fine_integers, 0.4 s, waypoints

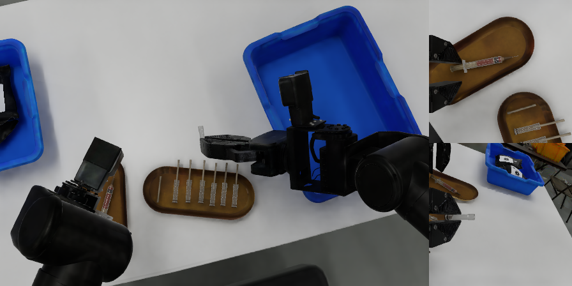R 425 -39 108, 39 69 -60, 22 -71 -67, 8. L 345 183 51, 1 -1 -100, -64 -77 0, 26. Camera 255 -4 1021, 18 -5 -98, -25 -97 0
42497,-3890,10756,-22828,-630,-5890,783,34549,18296,5072,29500,-10571,232,2567

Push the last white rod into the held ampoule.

42421,-3804,10781,-22841,-635,-5894,0,35720,14885,5072,23104,-21655,871,2008
